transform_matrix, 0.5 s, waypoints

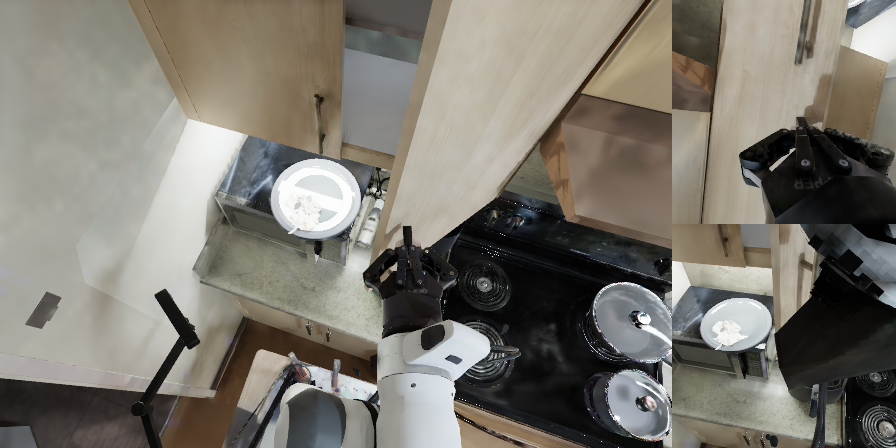R 274 -51 925, 95 19 -24, -23 96 -16, 0. Camera 17 -13 1474, 41 11 -91, 27 -96 0
matrix: -0.201 -0.232 0.952 0.274 -0.211 0.959 0.189 -0.051 -0.956 -0.163 -0.242 0.925; gripper: 0.000

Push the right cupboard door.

matrix: -0.183 -0.233 0.955 0.316 -0.323 0.932 0.165 0.003 -0.929 -0.278 -0.246 0.923
